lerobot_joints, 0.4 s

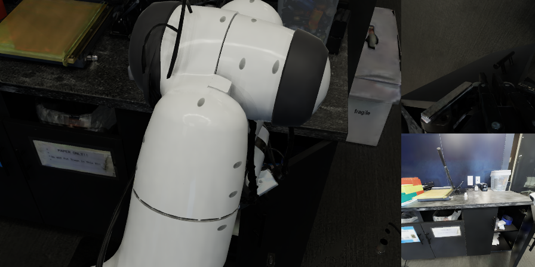R joints -8 26 6 -134 -91 151 51, 508 -67 320, 26 -47 -84, -45 72 -53, 15. Camera -192 -103 1228, 68 18 -71, 26 -97 0
{"j1.pos": -8.3, "j2.pos": 25.9, "j3.pos": 5.7, "j4.pos": -134.0, "j5.pos": -91.3, "j6.pos": 150.8, "j7.pos": 50.9, "grip.pos": 17}

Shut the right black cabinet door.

{"j1.pos": -2.1, "j2.pos": 32.2, "j3.pos": 6.2, "j4.pos": -127.5, "j5.pos": -103.0, "j6.pos": 144.4, "j7.pos": 76.4, "grip.pos": 18}
